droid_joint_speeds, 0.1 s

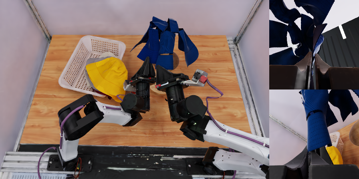R joints 59 60 41 40 48 34, 274 -73 359, 96 15 22, 27 -61 -75, 2. L joints -60 111 56 88 -56 -119, 340 -28 315, 96 1 30, -17 84 52, 6. Camera -161 -6 962, 50 3 -87, 3 -100 -2

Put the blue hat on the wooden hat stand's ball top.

[-0.07, 0.17, -0.38, 0.60, -0.05, -0.04, 1.00, -0.06, 0.21, 0.03, -0.01, -0.23, -0.02, 1.00]
